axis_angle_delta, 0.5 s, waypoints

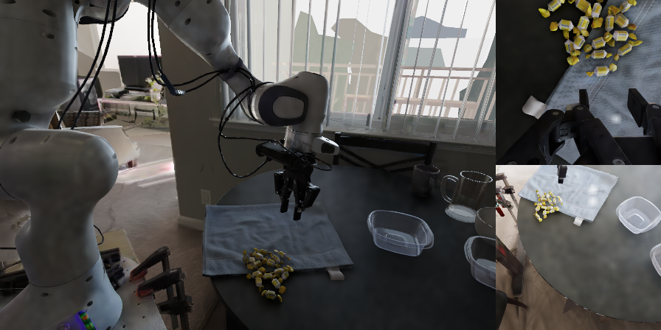R 495 -52 153, -18 -6 -98, -5 100 -6, 45. Camera 55 -508 557, 51 76 -40, 83 -55 0

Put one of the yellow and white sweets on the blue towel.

position: -1.6 0.3 0.1; rotation: 0.75 -0.05 -0.66 3.8
